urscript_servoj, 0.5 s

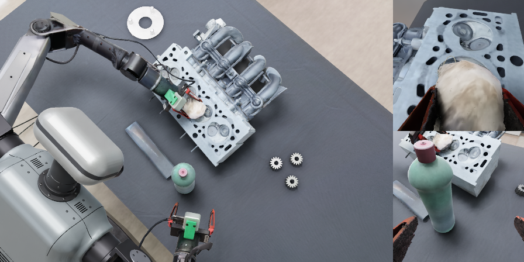R joints -24 84 -11 -135 -50 88, 222 -245 200, 77 47 -44, 53 -85 0, 94. L joints -20 147 -73 24 22 25, 463 -16 149, 24 -85 -47, -91 -4 -41, 54. Camera 153 -307 1424, 20 18 -96, 69 -73 1
servoj([-0.4242, 1.4645, -0.1946, -2.3640, -0.8743, 1.5436]) # right
rq_move(2) # right
servoj([-0.3502, 2.5586, -1.2687, 0.4238, 0.3757, 0.4287]) # left
rq_move(109) # left

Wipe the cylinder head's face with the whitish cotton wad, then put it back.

rq_move(0) # right
servoj([-0.3618, 2.4647, -1.2673, 0.2484, 0.3629, 0.6143]) # left
rq_move(217) # left
